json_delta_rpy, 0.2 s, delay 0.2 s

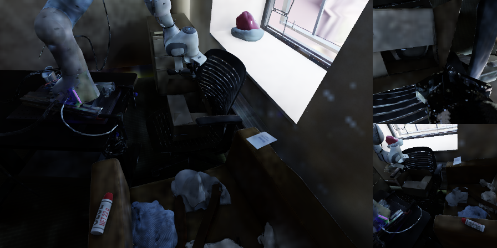R 536 338 211, 10 24 -97, -14 96 23, 0. Camera 541 -798 868, -3 73 -68, 100 5 0

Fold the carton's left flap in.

{"arm": {"position": {"x": -3.4, "y": -21.2, "z": -24.8}}}
